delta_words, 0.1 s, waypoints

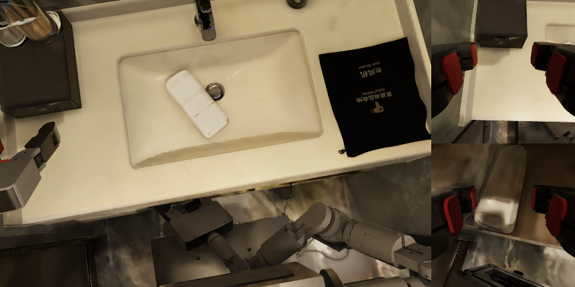R -163 1460 112, -52 64 57, 85 35 38, 106. L -429 885 179, -9 81 57, 99 0 16, 106. Camera 1536, 0 98 18, 100 0 0

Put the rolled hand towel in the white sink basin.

R right 2 down 9 away 5 tipaway 0 close 1 L right 0
